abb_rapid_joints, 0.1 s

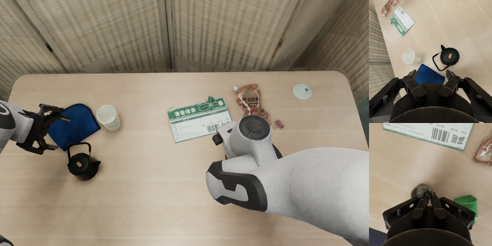R joints 3 12 5 -149 -3 161 -59, 430 -186 44, -1 0 -100, 41 -91 0, 7. L joints -19 16 39 -125 -45 127 125, 539 357 159, 13 -39 -91, -85 44 -30, 85. Camera 213 -20 903, 41 -2 -91, -6 -100 -1
T_ROB_R: MoveAbsJ [3.0,12.3,5.1,-149.1,-2.9,161.1,-58.8], vmax, fine, tool0;
T_ROB_R: g_MoveTo 6.6;
T_ROB_L: MoveAbsJ [-19.4,16.2,39.5,-124.6,-44.8,127.1,124.9], vmax, fine, tool0;
T_ROB_L: g_MoveTo 84.5;

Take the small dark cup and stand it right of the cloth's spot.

T_ROB_R: MoveAbsJ [3.0,12.4,5.1,-149.1,-2.9,161.1,-58.6], vmax, fine, tool0;
T_ROB_R: g_MoveTo 0.2;
T_ROB_L: MoveAbsJ [-16.4,23.0,38.8,-117.7,-44.3,125.6,131.3], vmax, fine, tool0;
